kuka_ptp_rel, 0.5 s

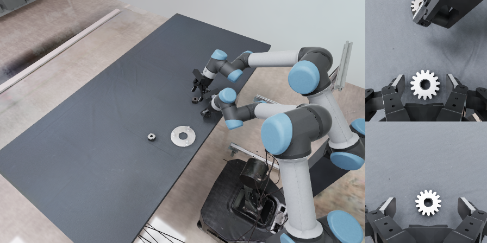R joints -189 -41 71 -132 -66 -64, 828 -142 57, 24 37 -90, 84 -54 0, 85. L joints -216 -46 90 -160 -85 -10, 713 -86 34, 40 -19 -90, -42 -91 0, 58. Camera 368 709 1081, 33 -50 -80, -84 -55 0

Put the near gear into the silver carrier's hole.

L: PTP_REL {A1 0.00, A2 0.05, A3 -0.05, A4 -0.12, A5 0.03, A6 -0.02}
L: GRIP(16.7)
